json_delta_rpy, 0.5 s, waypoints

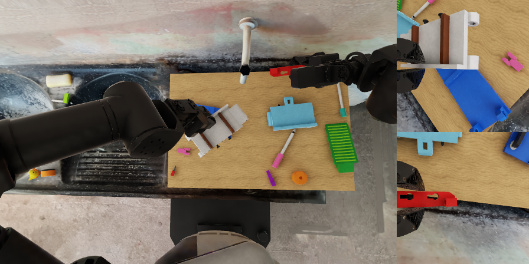R 568 -234 133, 35 32 -88, 91 13 40, 27. L 413 23 172, 19 -33 -93, 80 60 -5, 6. Camera 281 -5 890, 12 9 -99, 1 -100 -9

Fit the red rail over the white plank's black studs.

{"right": {"position": {"x": -120.5, "y": 83.8, "z": 77.0}, "rotation": {"roll": 4.4, "pitch": -28.8, "yaw": 18.1}, "grip": 0.00}, "left": {"position": {"x": -0.2, "y": 0.1, "z": -0.1}, "grip": 0.00}}
